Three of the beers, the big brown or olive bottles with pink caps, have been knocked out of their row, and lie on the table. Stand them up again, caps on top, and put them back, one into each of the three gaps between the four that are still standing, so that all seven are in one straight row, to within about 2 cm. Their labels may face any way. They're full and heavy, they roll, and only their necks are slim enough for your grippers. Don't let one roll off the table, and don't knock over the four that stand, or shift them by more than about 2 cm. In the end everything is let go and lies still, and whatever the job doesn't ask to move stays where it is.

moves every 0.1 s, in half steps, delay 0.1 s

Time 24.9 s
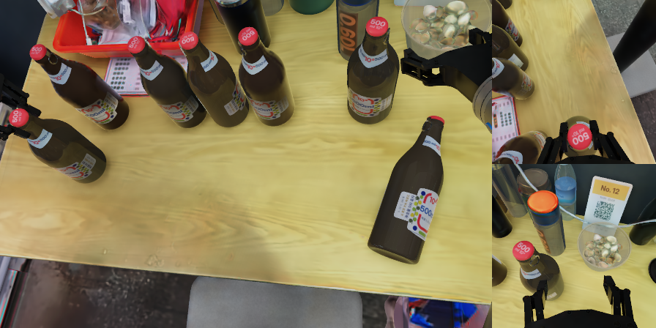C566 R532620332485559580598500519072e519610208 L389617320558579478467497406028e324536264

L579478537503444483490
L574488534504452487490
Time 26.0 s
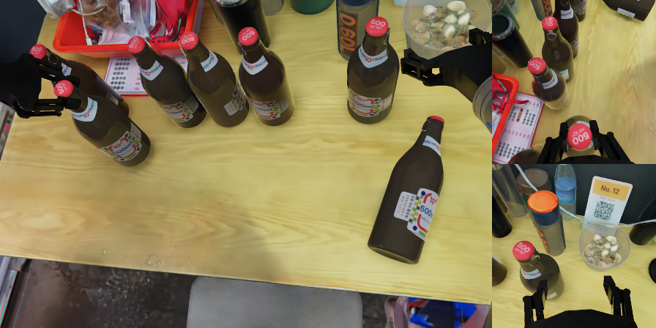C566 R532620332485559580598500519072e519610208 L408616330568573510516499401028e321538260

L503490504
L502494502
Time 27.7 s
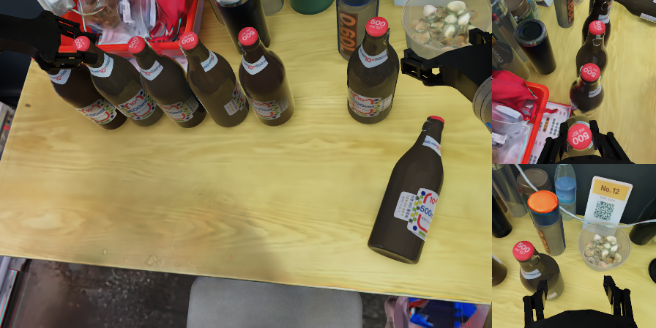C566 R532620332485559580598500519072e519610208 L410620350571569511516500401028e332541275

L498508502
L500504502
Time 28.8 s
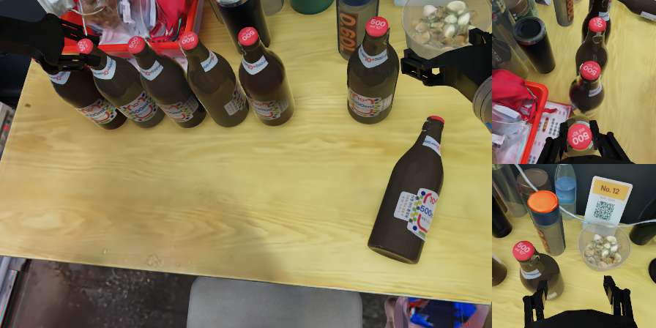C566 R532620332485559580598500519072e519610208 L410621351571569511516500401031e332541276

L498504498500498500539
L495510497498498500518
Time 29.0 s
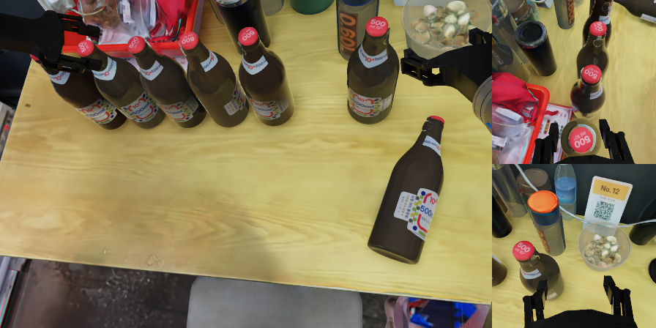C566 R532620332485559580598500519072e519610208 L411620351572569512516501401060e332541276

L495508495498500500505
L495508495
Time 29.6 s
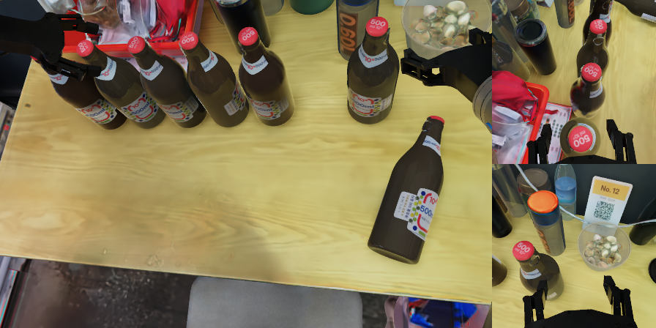C566 R532620332485559580598500519072e519610208 L410621351572569512516500401072e332542276

R500504500498492498500 L498484498
R502510498494486499500 L498468498
R506524491487470495500 L498432492
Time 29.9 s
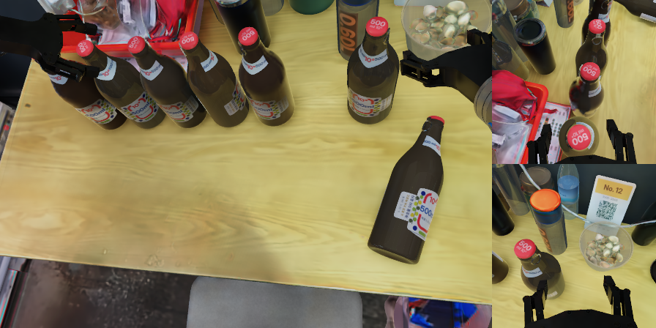C566 R532621332482560578597500523072e522609209 L410619350572569511516500401072e332541275

R507534484482456489500 L498408482
R516548470476450482500 L496416462
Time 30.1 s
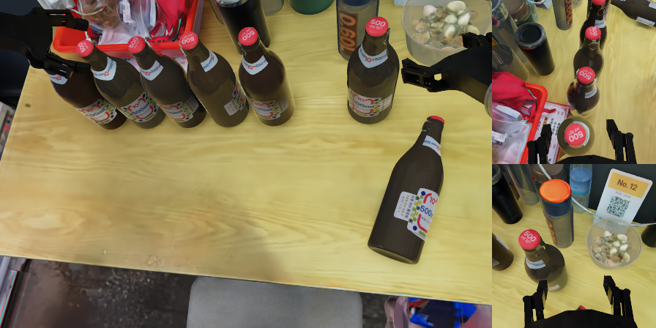C566 R531624330473564572594500535072e529606209 L409613348571569511516499401072e330539272

R516558458473446479500 L493438442
R520562447473444477500 L486476419502502500500
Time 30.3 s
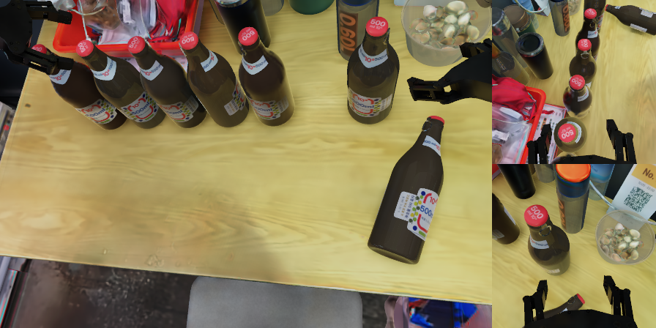C566 R532629327464572560585498553072e540599211 L409606344572569511516499401072e326537267

R521560443474444475500e592408520 L483504407
R522558438478444472500e581408516 L487518427e469526439
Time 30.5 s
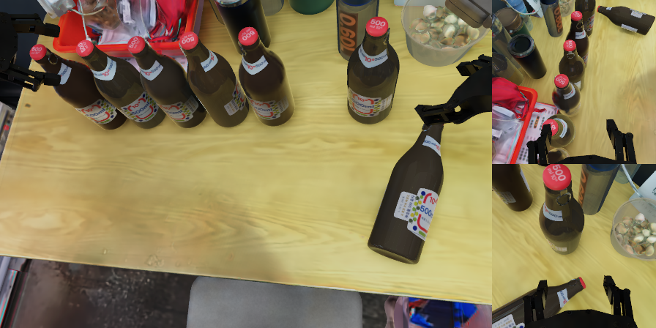C566 R533635321459579545571497570072e549592213 L407604335572569511515500401072e322537260

R525558434481444467500 L493514455500502500500e482522463
R518550437486442470500 L498506480
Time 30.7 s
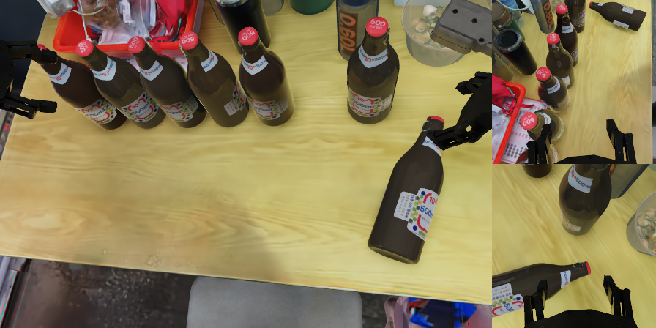C566 R535641315460586531555496583072e557583215 L405606328571569511515500401072e319540254

R515540442491442473500e532446518 L501502494
R514532448495442475500e532444516
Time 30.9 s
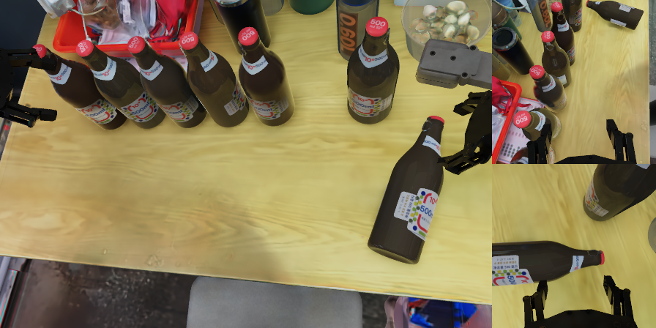C566 R536645310463590521540495592072e559580216 L405607327571569511514500401072e318541253

R517528452497440474500
R509520464500438478500
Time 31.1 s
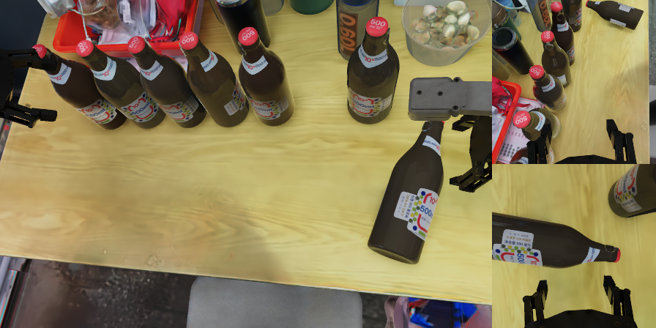C566 R538649303470595510513494599072e562574218 L405607327571569510514500401072e318541253

R505514473502436481500
R501506485505436485500e512470518
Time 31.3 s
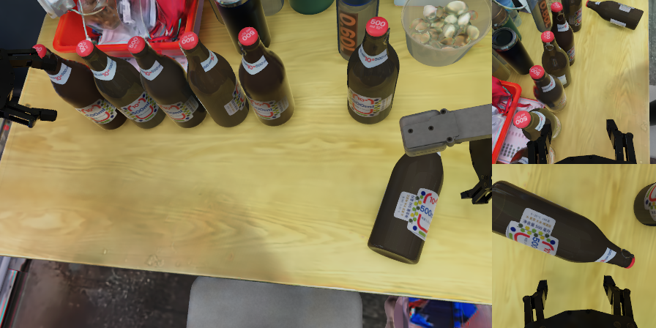C566 R539651299476597504489493599072e563572219 L405607327572569511514500401072e318541253

R498502492505436487500e513468522
R498496511510436488500
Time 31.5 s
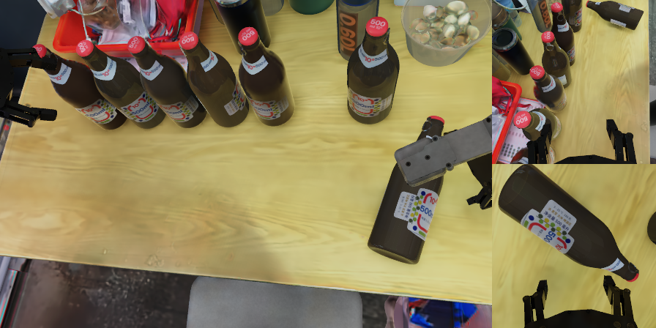C566 R539652298480598500466493594072e564570221 L405607327572569511514500401072e318541253

R490496522511436492500
R480496541511438494500
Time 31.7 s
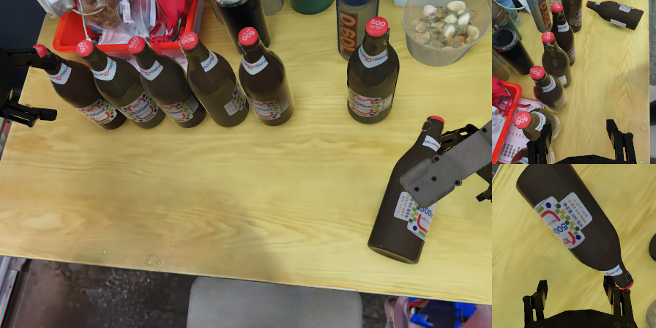C566 R540652298484599499449492586072e564568223 L405607327572569511514500401072e318541253

R478498551511438492500e486508554
R474500562511446494500e487502558
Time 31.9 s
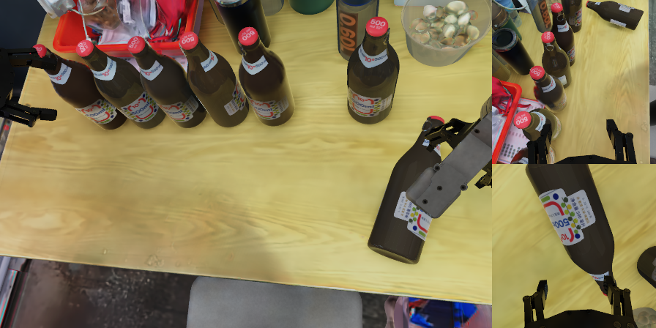C566 R537652303488599500426491567072e563571228 L405607327572569511514500401072e318541253

R476500566511454496500
R479502549510470498500
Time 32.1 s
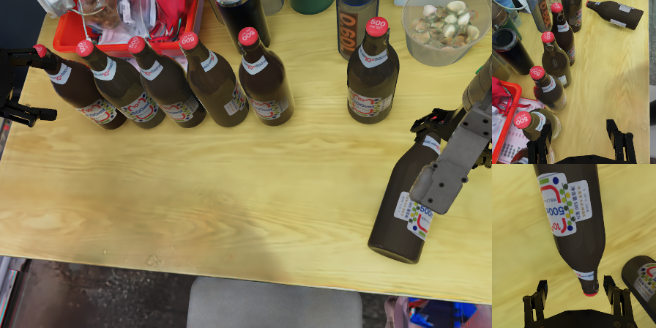C566 R535652309490599501414491551072e561571233 L405607327572569511514500401072e318541253

R486502531506484499500
R495502513502494500500e501488516
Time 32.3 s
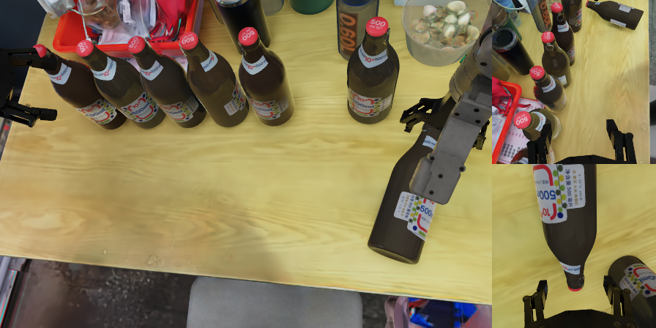C566 R533652313490599503410490543072e560573236 L405607327572569511514500401072e318541253

R495500507e504484509
R506498501
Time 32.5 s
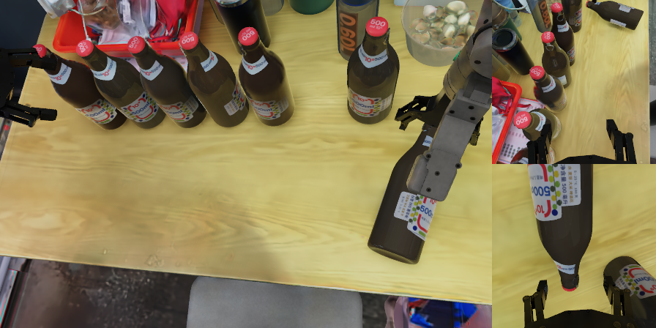C566 R532653314490599504409489541072e560572238 L405607327572569511514500401072e318541253

hold
hold
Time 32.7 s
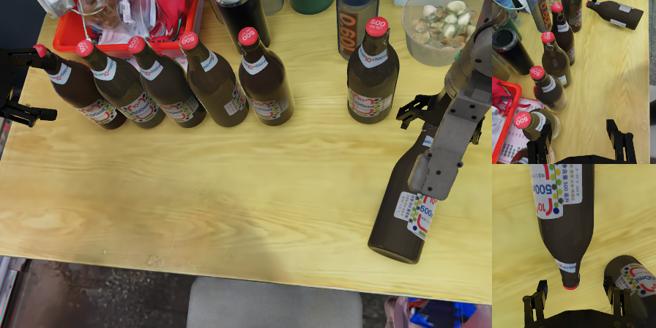C566 R533652315490599504409489541072e560571238 L405607327572569511514500401072e318541253

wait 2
R502512502
R504526501
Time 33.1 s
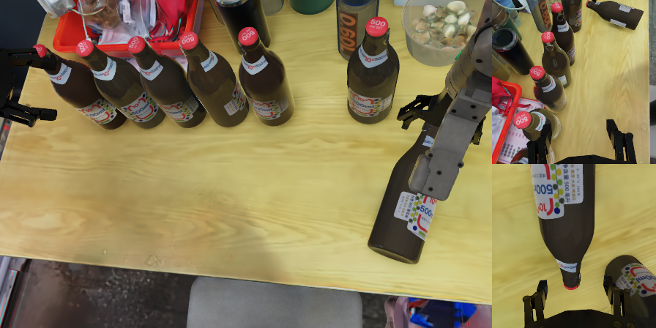C566 R533653315490599504409490541072e560571238 L405607327572569511514500401072e318541253

R504546511
R506560521e481516528
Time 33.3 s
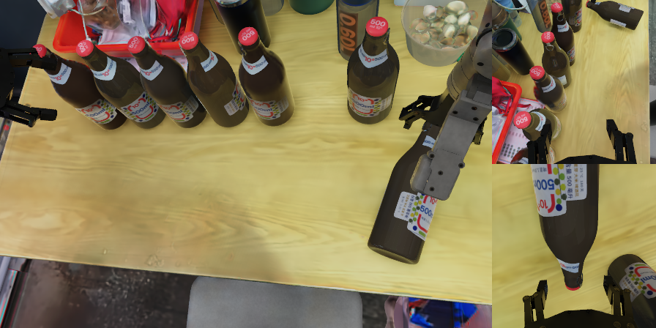C566 R534655316491599505409490541072e559572239 L405607327572569511514500401072e318541253

R504556522e480514531
R508544521
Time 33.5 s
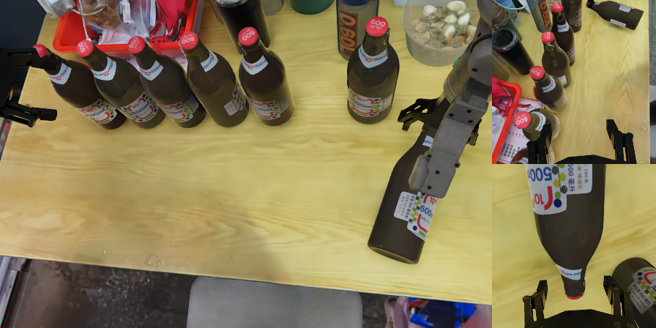C566 R535662318490599504409489541072e557574241 L405607327572569511514500401072e318541253

R503534516
R502526508
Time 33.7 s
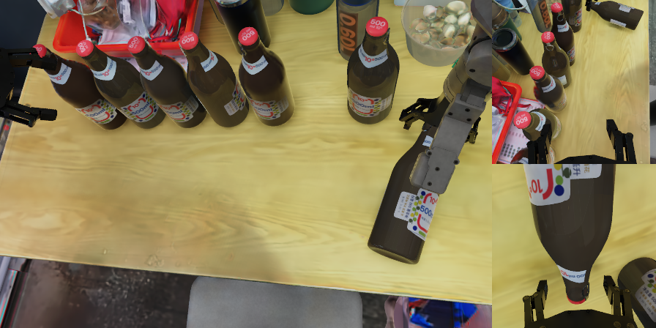C566 R536666320491599504409490541072e555576244 L405607327572569511514500401072e318541253

R501514504500500500460
R498506502500498500460
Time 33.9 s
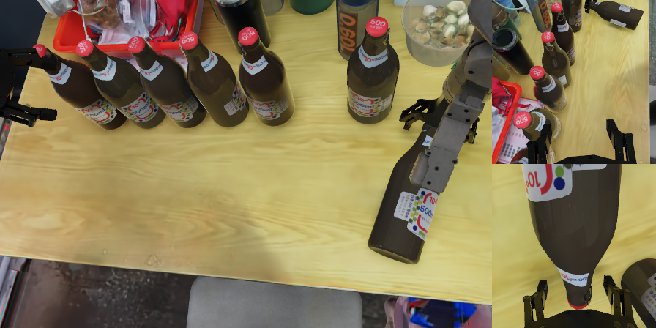C566 R536668321491599504409490541066e554576245 L405607327572569511514500401072e318541253

R496504501500498500460
R496502501500500500460
